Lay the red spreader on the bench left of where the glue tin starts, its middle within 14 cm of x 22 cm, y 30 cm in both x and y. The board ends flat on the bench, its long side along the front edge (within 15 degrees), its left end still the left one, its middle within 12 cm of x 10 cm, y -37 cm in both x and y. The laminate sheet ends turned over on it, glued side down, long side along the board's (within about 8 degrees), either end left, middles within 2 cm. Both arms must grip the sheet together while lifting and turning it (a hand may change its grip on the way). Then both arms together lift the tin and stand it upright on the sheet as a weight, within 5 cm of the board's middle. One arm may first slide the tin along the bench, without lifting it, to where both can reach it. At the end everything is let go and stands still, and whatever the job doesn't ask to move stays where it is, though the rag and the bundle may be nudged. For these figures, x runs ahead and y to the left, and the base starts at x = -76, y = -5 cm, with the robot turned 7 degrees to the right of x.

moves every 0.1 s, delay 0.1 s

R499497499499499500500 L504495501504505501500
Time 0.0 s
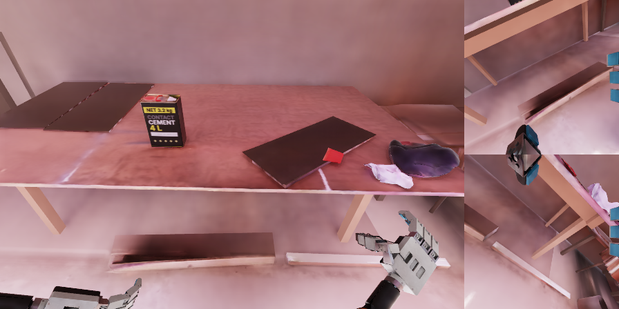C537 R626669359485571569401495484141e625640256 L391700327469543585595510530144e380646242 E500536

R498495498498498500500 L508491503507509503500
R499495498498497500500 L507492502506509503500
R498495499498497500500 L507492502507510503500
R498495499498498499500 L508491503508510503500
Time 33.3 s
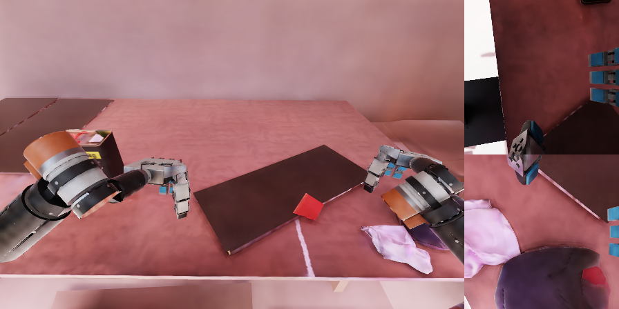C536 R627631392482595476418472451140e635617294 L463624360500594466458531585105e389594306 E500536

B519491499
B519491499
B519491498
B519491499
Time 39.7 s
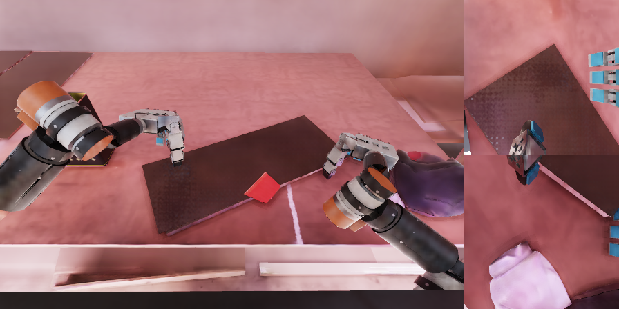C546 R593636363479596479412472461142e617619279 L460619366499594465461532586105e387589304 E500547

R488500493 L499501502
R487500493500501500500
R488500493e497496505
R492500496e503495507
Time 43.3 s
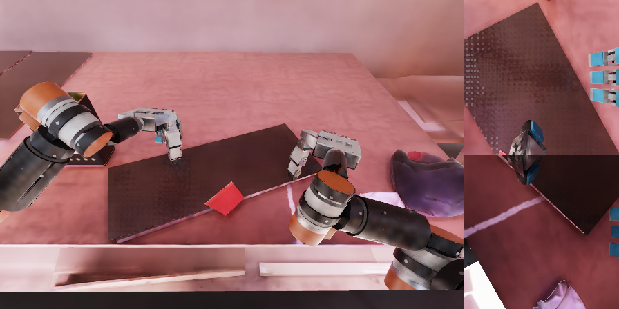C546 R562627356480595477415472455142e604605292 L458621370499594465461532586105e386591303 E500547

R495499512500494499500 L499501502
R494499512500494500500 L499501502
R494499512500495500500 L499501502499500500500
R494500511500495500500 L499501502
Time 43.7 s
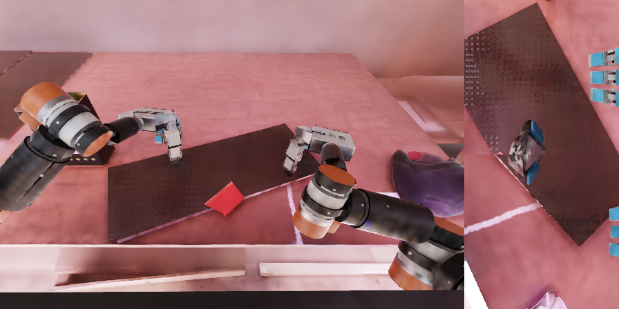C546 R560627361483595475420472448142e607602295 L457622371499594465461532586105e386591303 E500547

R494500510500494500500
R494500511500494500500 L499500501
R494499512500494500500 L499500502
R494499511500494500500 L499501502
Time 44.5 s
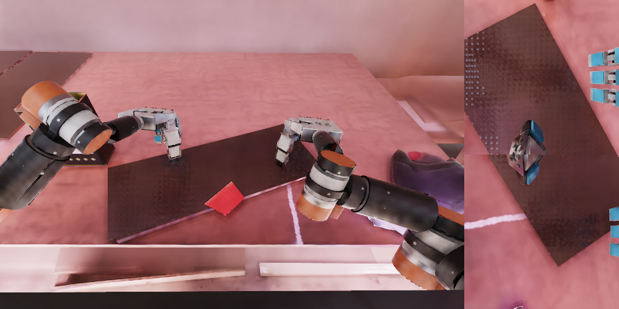C546 R553627371488595473431472433142e609599298 L456622372498593464461532586105e386591303 E500547

R494500512500494500500 L499501501
R494500511500494500500 L499501502
R494500511500494500500 L499501502
R494500512500494500500e496499500 L499501502
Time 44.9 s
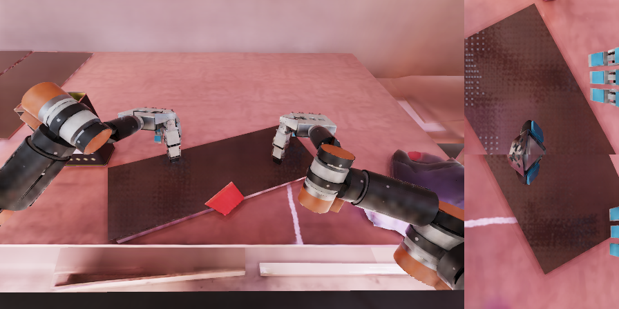C546 R550627376490595472438472427142e610597299 L456622373499593464461532586105e386592303 E500547

R494499511500495500500e495500500 L499501502
R493500510499495500500
R494500511500494500500 L499500501
R494499512501494500500 L498501502
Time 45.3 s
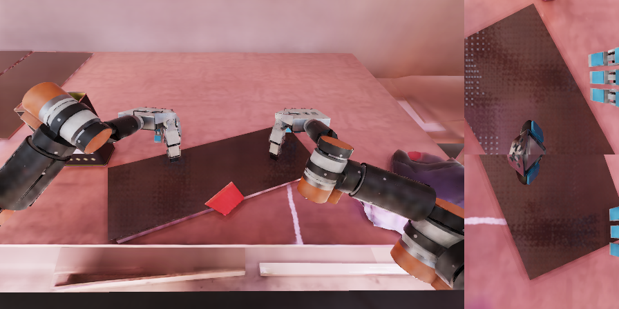C546 R547627381493595471445472422142e609596300 L456623373499593464461532586105e386592303 E500547

R494500511500495500500 L498501502
R495500510500495500500
R495499509500495500500 L499501501
R496499507500497500500 L499501502
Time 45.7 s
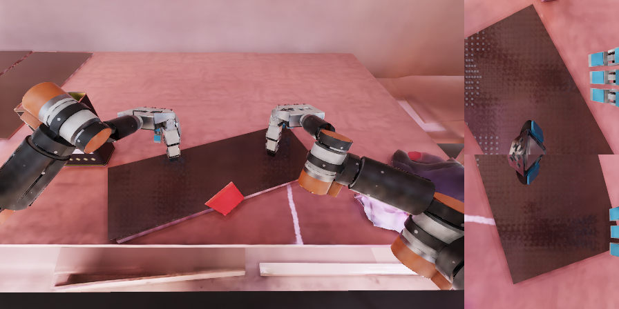C546 R545627386496595470452472417142e609594301 L455623374499593464461532586105e385592303 E500547

R496499506500497500500e494500499
R496500506500497500500e494500499
R496500506500497500500 L500500501
R497500506500497500500 L499500501
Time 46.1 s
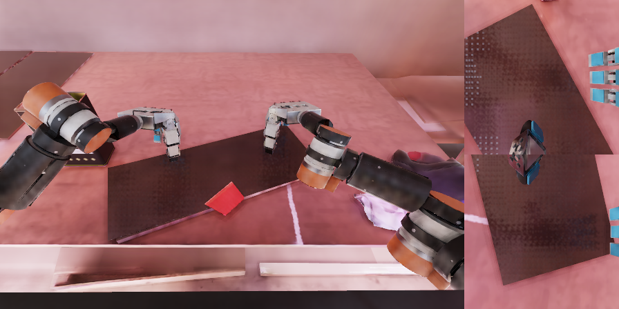C546 R543627388497595470456472415142e607593301 L455623374499593464461533586105e385592303 E500547

R498500505500498500500 L499500501
R498500504500498500500
R497499504500498500500
R498499503 L500501501
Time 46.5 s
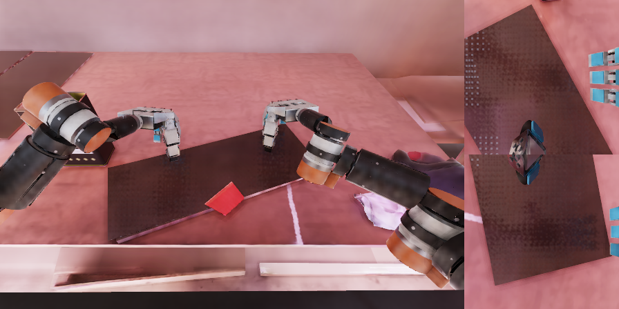C546 R542627391498595470459472413142e606591302 L455623374499593464461533586105e385592303 E500547

R498499503500498500500
R498500503
R499500503 L499500501
R499500502500499500500
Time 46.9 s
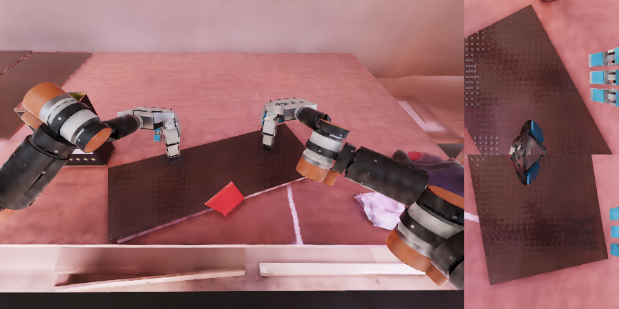C546 R541627392499595470461472412142e605590302 L455623374499593464461533586105e385592303 E500547

R499500502
R499500502500499500500
R498499502
R499499502500499500500
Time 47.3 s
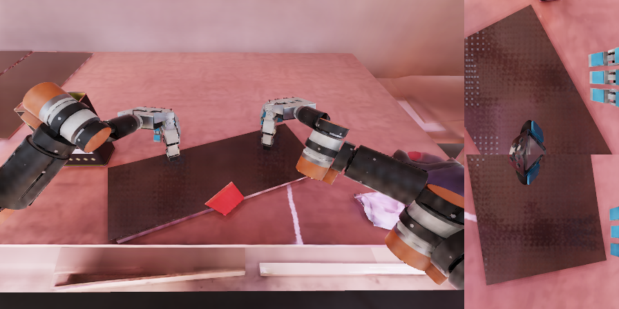C546 R540627393499595470462472412142e605590302 L455623375499593464461533586105e385592303 E500547

R499500502
R499500502500499500500
R498500502 L500501501
R499500502500499500500
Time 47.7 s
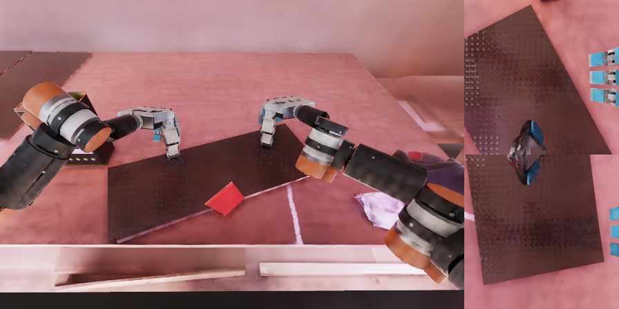C546 R540627393500595470464472411142e604589303 L455623375499593464461532586105e385592303 E500547

R499499502500498500500
R499499502
hold
hold
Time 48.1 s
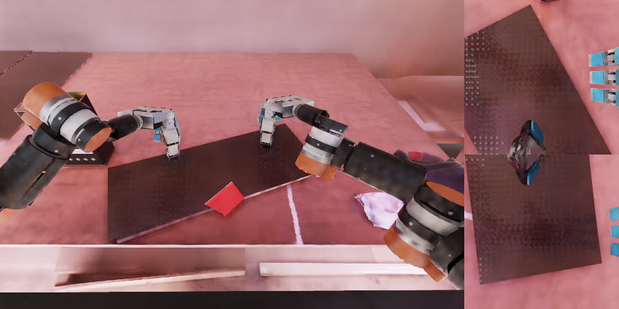C546 R539626394500595470465472411142e603588303 L455623375499593464461532586105e385592303 E500547

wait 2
R497504503500499500500 L496504500
R493508506500497500500 L493509499500501501500
R492509506 L492510499
R493508506500498500500 L492509500
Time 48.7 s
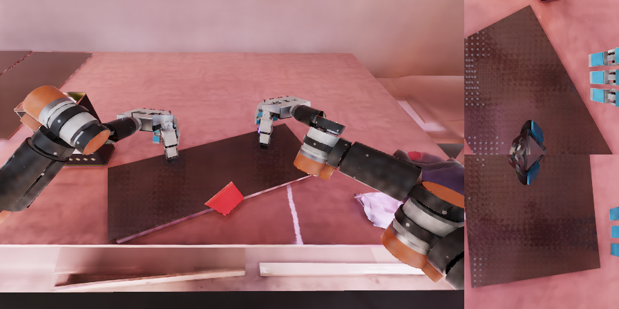C546 R538629396501595470468472410142e601588302 L453626375498593464461532586105e384593302 E500547

R496510503 L495511499
R498511501 L497512498
R499513500 L499513498
R501514499 L500514498
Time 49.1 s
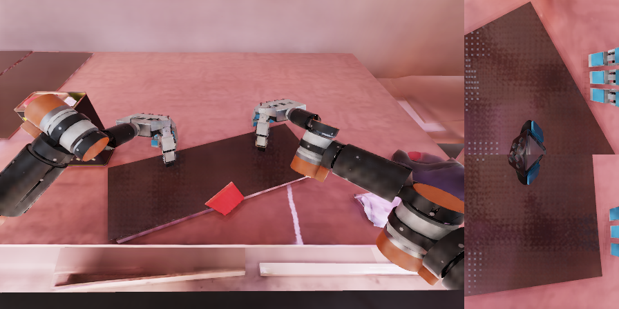C546 R536633397501595470469472409142e598588301 L451630374498593464461532586106e381595300 E500547

R503508493e515507501 L502508493
R505502488 L504502488
R506501490 L505500489
R505501489 L505500489
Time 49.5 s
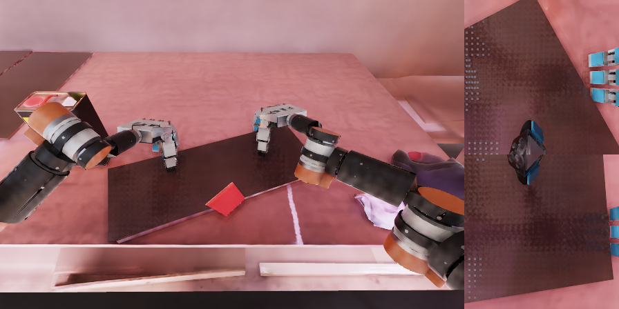C546 R537636394502595470469472409142e602591301 L452633371498593464461532586106e381597299 E500547

R505501488 L505500488
R505501488 L505501488e498498501
R505500487 L505501487e498496501
R506500487 L504500487
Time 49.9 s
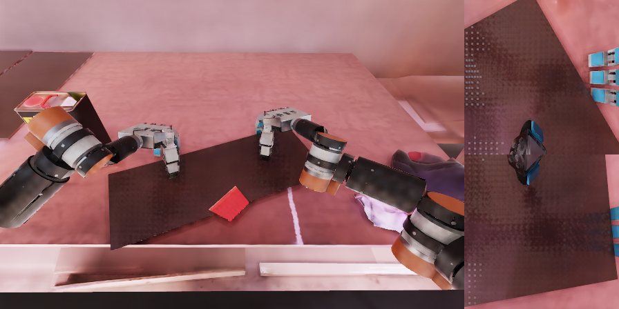C546 R539636388502595470469472409141e608594301 L454633366498593464461532586106e381598298 E500547

R506501488 L505500488
R504501489 L505500489
R504500489 L504500489
R505500488 L505500489e499495503
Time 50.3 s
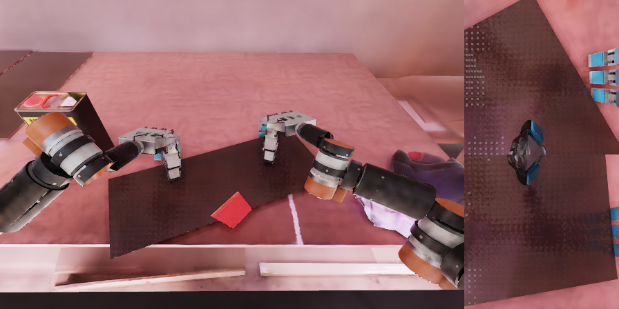C546 R541636383502595470469472409141e613598299 L456633361498593464461532586106e382598298 E500547

R505501489e504513492 L505500491e499493504
R505501489500501500500e502514491 L504499494
R504501487500503501500 L505500494
R503501491 L504500496
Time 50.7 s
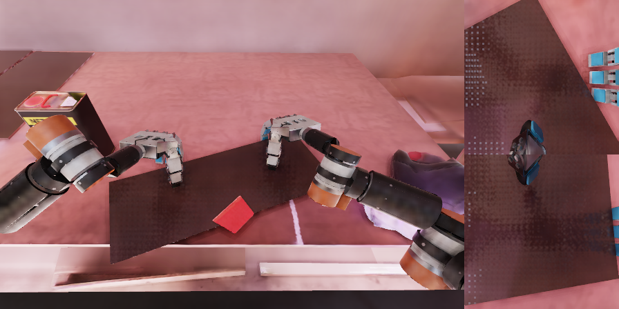C546 R544636377501595470467472410142e616602296 L459633357497593464461532586106e382596299 E500547

R503501491500501500500 L504500497e501493504
R505500488500503500500 L506500496e501491505
R505500488500503500500 L506500496
R505501488500502500500 L506500496
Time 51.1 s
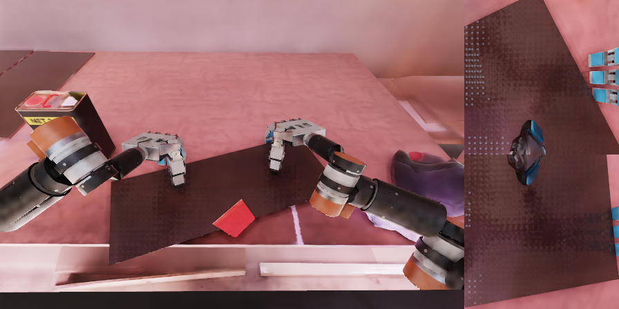C546 R545636373500596470464472411142e617605294 L461633355498593464461532586107e383595300 E500547

R506501487500503500500 L506500496
R505500487499503500500 L506500496
R505500488499503500500 L506500496e503492505
R504501490 L505501497e501490505
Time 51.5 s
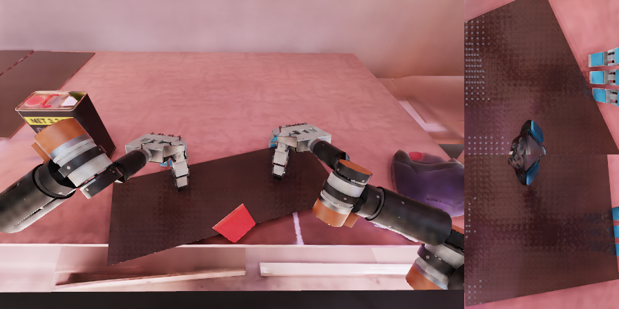C546 R548636368499595470460472413142e619608292 L463633353498593464461532586107e385595300 E500547

R504501490500502500500 L504500497
R504500488500503500500 L506500496
R504501487500503500500 L506500496
R504501487500503501500 L506500495
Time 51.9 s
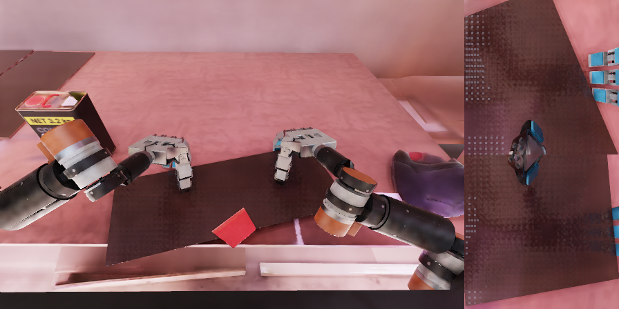C546 R550636363498595470457472414142e619610289 L465633352497593464461532586107e387593302 E500547

R505501487500503500500 L506500495
R505501487 L506500496e504495503
R504500487500502500500 L506500496e504494503
R503500489500503500500 L505500497
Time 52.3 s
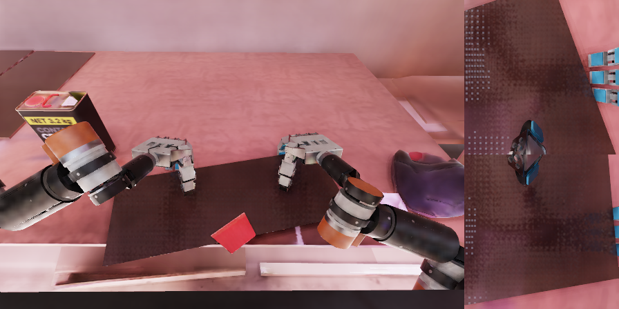C546 R552636357497595470454472416142e620613286 L468633350498593464461532586107e389592302 E500547

R503501489500503500500 L505500496
R503501487 L505500495
R503501487500502500500 L505500495
R503500487500503500500 L505500495
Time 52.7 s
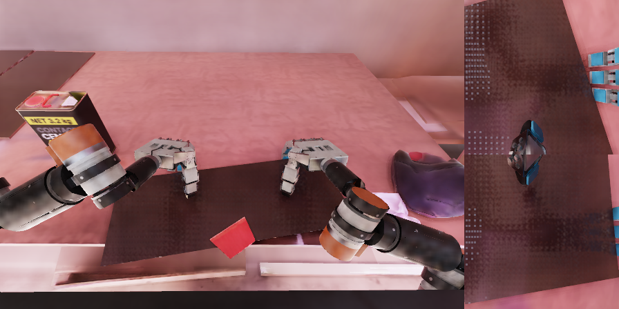C546 R553636352495595471450472418142e620615284 L470633348497593464461532586106e391592302 E500547

R502500487500503500500 L506501495
R503501487500503501500 L506501495
R503501487500503501500 L505500495
R502501488 L504500496e503495502
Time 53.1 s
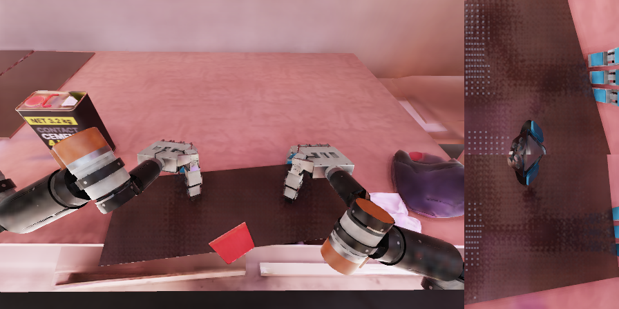C546 R555636347493596471446472420142e619617281 L473633346497593464461532586106e393592302 E500547

R502501489499502500500 L504500496e503495502
R502500490 L503500497
R501500491500502500500 L504500497
R501501492 L503500497
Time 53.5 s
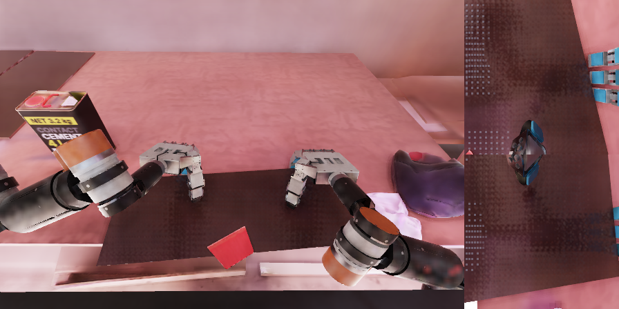C546 R556636342492595471444472422142e618619279 L474633345497593464461532586106e395591302 E500547

R501501493 L503500497
R501500494500501500500 L503500497
R501500494500502500500e494505492 L502501498
R501500494e494505492 L502501498
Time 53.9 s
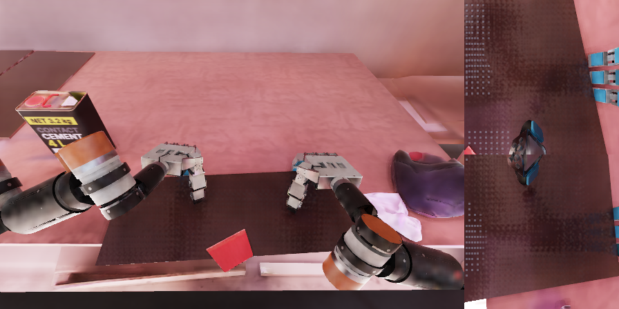C546 R557636339492595471442472424142e617620277 L476633343497593464461532586106e396592302 E500547

R501501495 L502500498
R501501496500501500500 L502500498
R501501496
R500500496500501500500 L501500499
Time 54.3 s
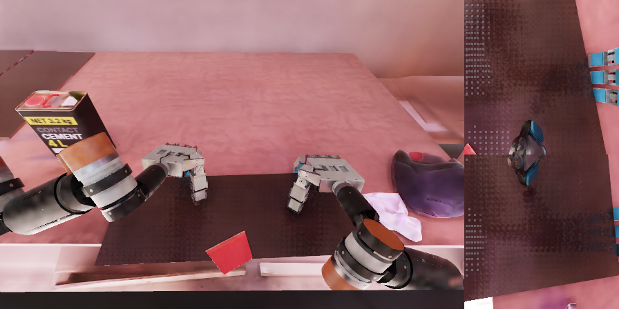C546 R557636337491595471441472424142e616621275 L476633343497593464461532586106e397592302 E500547

R500500497 L501500499
R500500497 L501500499
R501500497 L501501499
R501501497500501500500 L501501499
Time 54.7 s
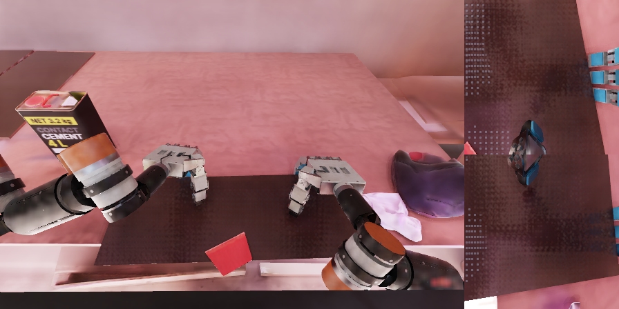C546 R557636336491595471441472425142e616622274 L477633342497593464461532586106e397592302 E500547

R500501498e495503494 L501500499
R500500498e495503494
R500500497 L501500499
R501500497
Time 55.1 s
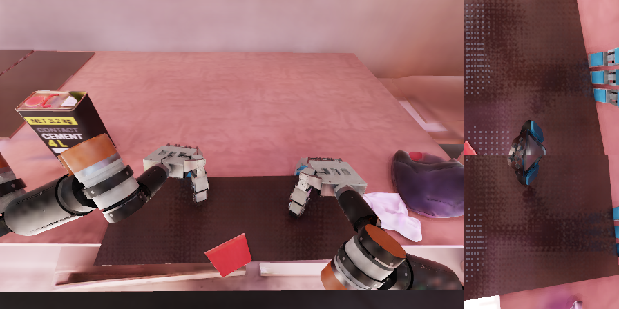C546 R557636335491595472440472425142e615623272 L477633342497593464461532586106e398592302 E500547

R501501498500501500500 L501500499e500496502
R500501498
R500500497 L501500499
R501500497
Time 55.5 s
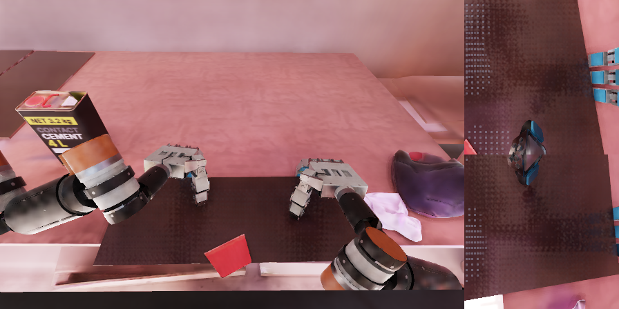C546 R558636334491595472439472426142e614623272 L478633342497593464461532586106e398591302 E500547

hold
hold
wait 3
R500494501 L500494501
R500488502 L500488502
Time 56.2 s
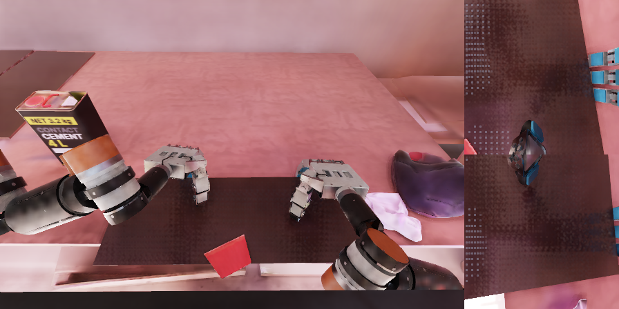C546 R558635333491595472439472426142e614623272 L478633341497593464461532586106e398591302 E500547

R499486503 L501486503
R499488503 L501488502
R500488503 L501489502501500499500
R500487504501500500500 L501487502503501499500
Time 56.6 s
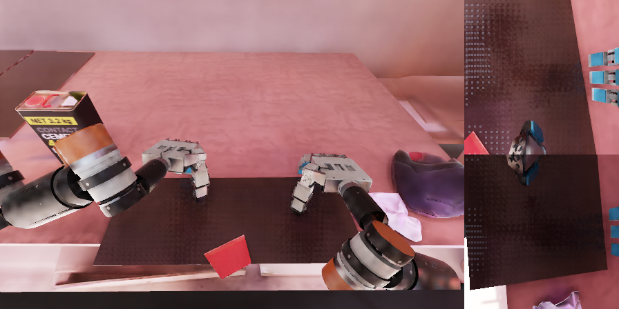C546 R558630334491595471439472426142e612621275 L478628342498593464461532586106e399588304 E500547

R500491504 L500491502
R500495503502499500500 L501496501502501499500
R501497504503498500500 L502497500504501499500
R502500505504498500492 L504501499507502498495
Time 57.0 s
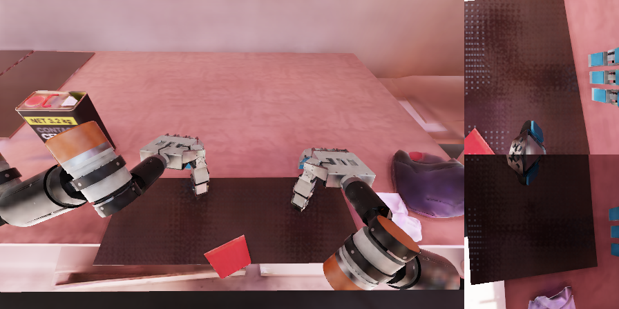C546 R558627336491596474440474424142e612620276 L478624343498595468463529588107e398587304 E500547

R502503506505497500492 L505504498510504497495
R503506508507496500494 L506506497513505497496
R504507510508495500493 L507508497515505496500
R505508509508495500493 L507509495516506496500
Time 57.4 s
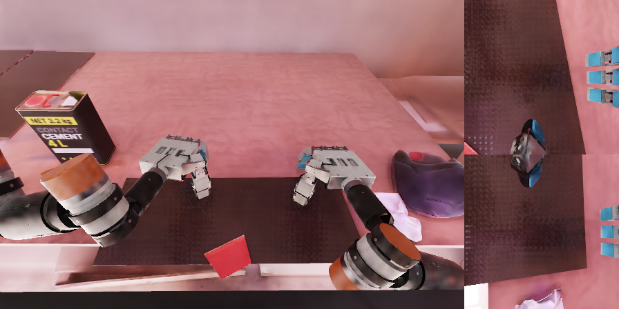C546 R559628340492598484446482418121e620622273 L482626342503599489470511595094e395592302 E500547

R505507508509495500493e520509481 L507509493516506497500
R503506502508496499491e513509478 L507507490513506497493e494506496
R501506497507498499493 L507506488511507497493e495501499
R500504497506498499500 L504504491509505498500
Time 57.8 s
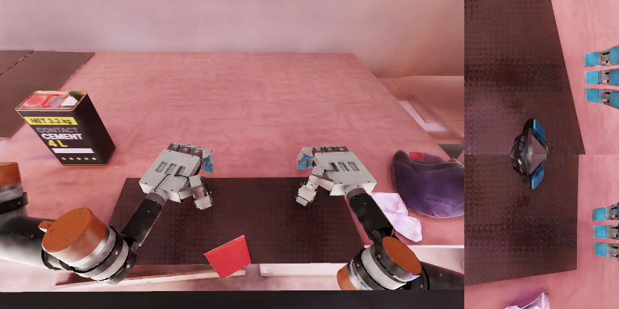C546 R560630341492600496450492414106e627625267 L485628339509599508479494597087e392597299 E500547

R499503495505499500495 L503503489507504498500
R498501492505499500494 L504502487507505498500
R497502491505499499500e500507482 L504503487507506498500e499499501
R497502492505500500500e499507481 L503502489506505499500e501496503
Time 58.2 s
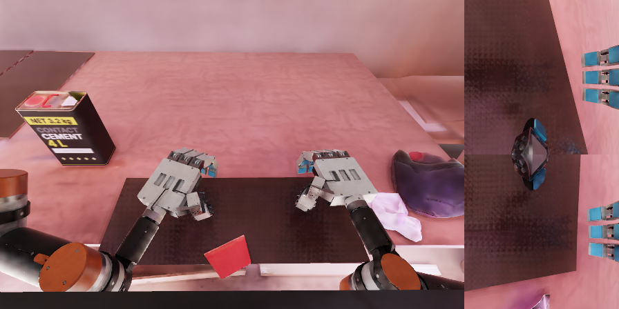C546 R559631338493600506452502412098e631626262 L487629334515597520487482597086e391600297 E500547

R497502491504500500494 L503501488505504499493
R497501490505500499494 L503501487505504498493
R497501489505500500500 L502501487505505499500
R496501488504500500500 L502501486504505499500e501498502
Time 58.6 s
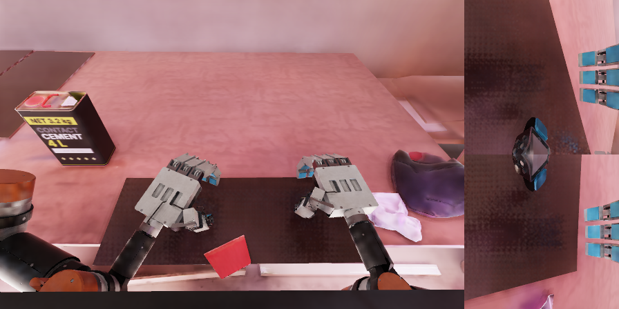C546 R557631334493599513452508413091e630628256 L488629328518595527493474596078e390600297 E500547

R496500488504500499500e497505483 L503500486504504499500e503498502
R498500493e497504485 L503500492503503499500
R498501493502501500495 L501501492502503499500
R496500489504501500495 L501500488503504499500
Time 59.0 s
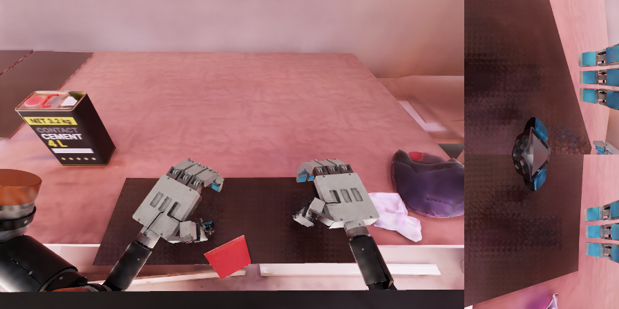C546 R556631331494598517452512413091e630630251 L489629324521593530497470595078e390601297 E500547

R495500487504500500500 L502500487503504499500
R496500487504500500500 L502500487503504499500e503500501
R496500488504501500500 L502499486503504499500e504499501
R496500488504501500500e495503486 L502499486504504499500
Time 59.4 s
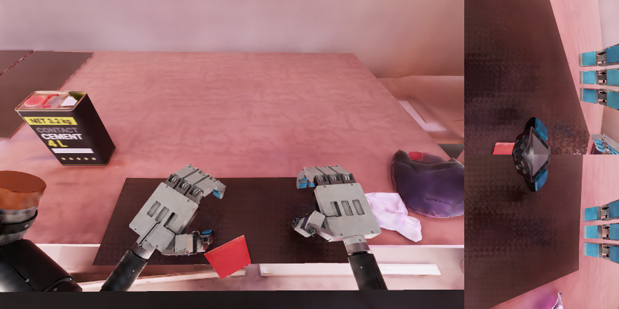C546 R554631325494597525450519415086e629630247 L490629318525591534503464593078e390601296 E500547

R496500490503500500500e496502487 L502500489503503499500
R497501490503501499495 L502500490502503500493
R496499488504501499495 L502500488502504500492
R495499487503501500500 L502500487503504499500
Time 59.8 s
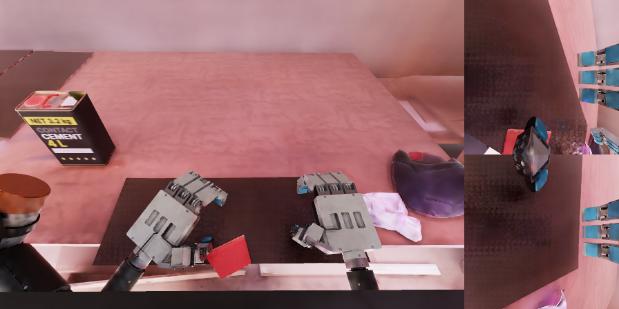C546 R553631321495595530450523417082e627631243 L490628314528589536507461592072e391602296 E500547

R495500487503501500500 L502499486503504499500
R495500487504500500500 L501499486502504499500
R496499487504500500500 L501499487502504499500
R496499487504501500500 L502500487503504499500
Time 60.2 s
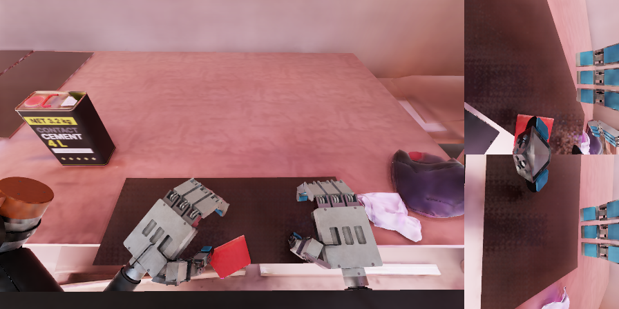C546 R551630315495593535449528419080e625632240 L491628308531587538512457590069e390603295 E500547

R496500490 L502500490502503499500
R496500490502501500496 L501500490502503500500
R496499488504501500500 L502499487503503500500
R495499487504500499500 L502500486502504499500
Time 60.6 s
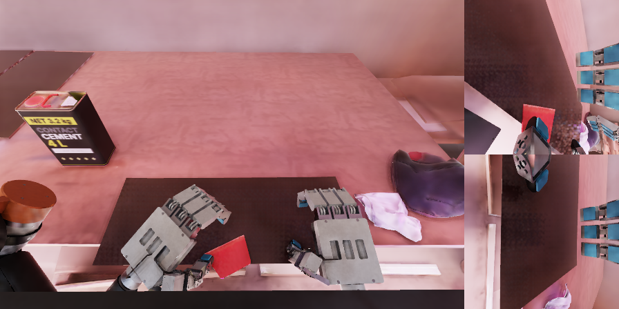C546 R549630310495592540447532421078e623632238 L492628303534585540516453587070e390604294 E500547

R495500487504501499500 L502500486502504499500
R495500487504501500500 L502500487503504499500
R495499487503501500500 L502499487503504499500
R496499487503501500500 L501499487503504500500
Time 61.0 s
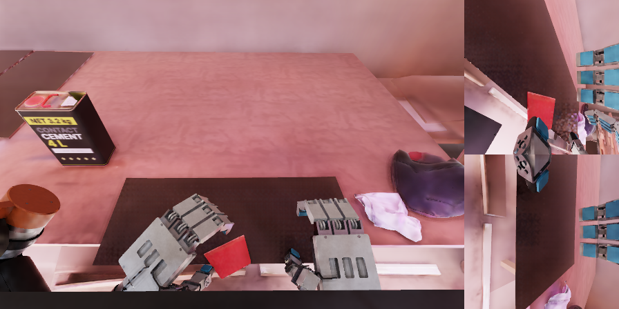C546 R548629304497589546446537424076e621632235 L493627296538583541520450584070e391606294 E500547

R496500491503500500500 L501500490502503500500
R496501491503500500500 L502501491502503499495e497506495
R496501488504500500500 L503501488503504499495e497507494
R496501487504500499500 L502502487504503500500
